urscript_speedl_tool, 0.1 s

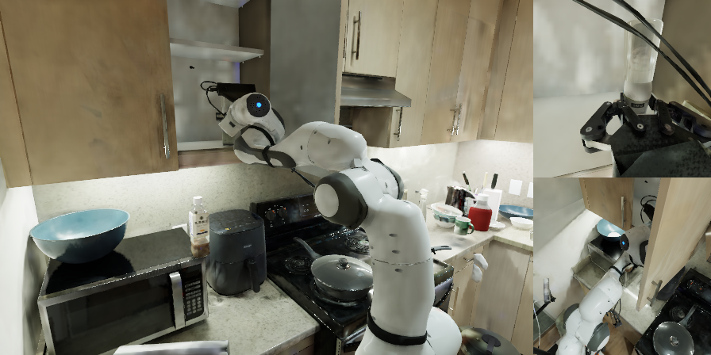R -152 20 1146, -38 13 92, 92 0 38, 53. Camera 780, 0 22 98, 100 0 0

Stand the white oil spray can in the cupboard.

speedl(in_tool([0.000, 0.000, 0.000, 0.00, 0.00, 0.00]), a=5)
rq_move(26)
